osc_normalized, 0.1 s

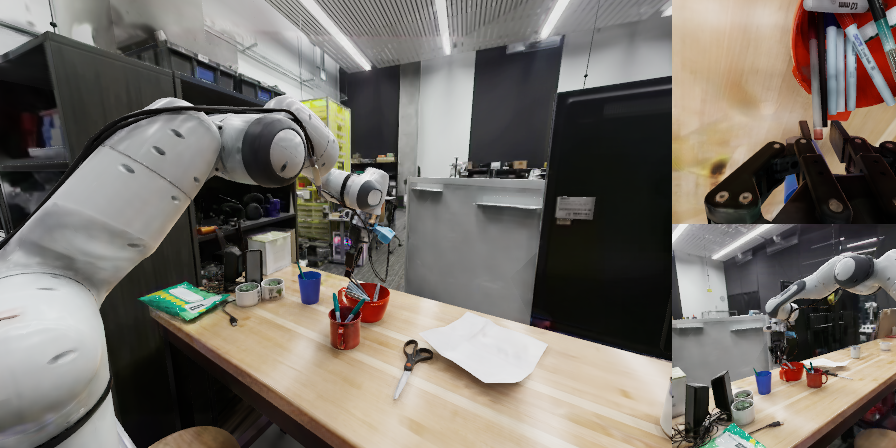R 691 18 117, -14 21 -97, -96 -25 9, 25. Camera -35 -407 447, 82 54 -19, 55 -84 -1

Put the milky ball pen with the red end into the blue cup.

[0.000, 0.000, 0.000, 0.000, 0.000, 0.000, 0.99]
